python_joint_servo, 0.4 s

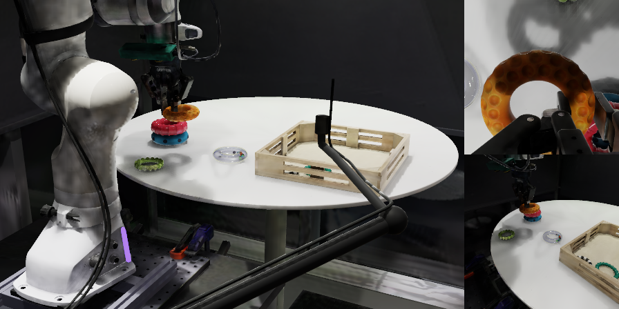R joints -18 -11 32 -146 4 137 10, 439 97 109, 4 -3 -100, -1 100 -3, 25. Camera -813 -697 503, 85 42 -32, 45 -89 0
arm.servo_j([-0.315, -0.187, 0.551, -2.548, 0.072, 2.396, 0.179])
arm.gripper.move(0.025)

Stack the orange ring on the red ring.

arm.servo_j([-0.268, 0.173, 0.610, -2.198, -0.138, 2.311, 0.439])
arm.gripper.move(0.000)
